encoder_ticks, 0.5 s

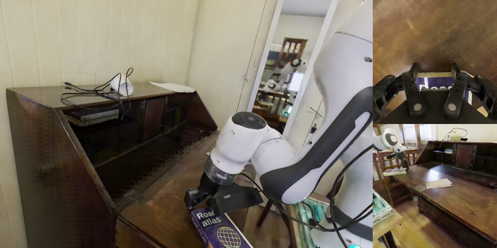R joints 88 17 -64 -156 -5 170 73, 415 119 6, 21 -19 -96, -65 -76 1, 64. Camera 341 583 428, 32 -89 -32, -91 -39 17
3052,2239,1323,274,1990,3985,2878,64

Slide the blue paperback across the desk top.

3067,2205,1305,249,1982,3983,2888,64
